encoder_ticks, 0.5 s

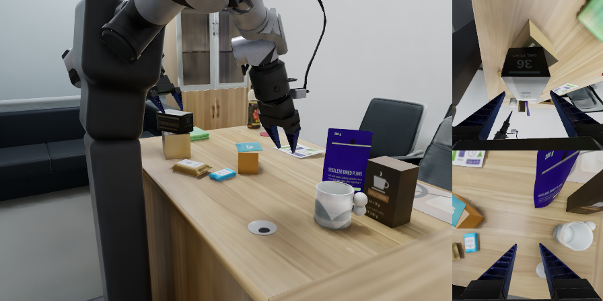R joints -55 -107 68 -131 -71 43 -47, 338 -340 163, 42 8 -90, 18 -98 -1, 50. L joints 20 52 30 -139 89 86 -49, 229 250 180, 22 -46 -86, 90 44 0, 99. Camera -227 -1045 427, 45 84 -29, 88 -48 0
1418,828,2816,560,1236,2532,1516,50,2278,2640,2388,465,3064,3025,1491,99

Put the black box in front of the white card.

1418,828,2816,560,1236,2532,1516,50,2273,2612,2313,488,3003,2995,1518,58
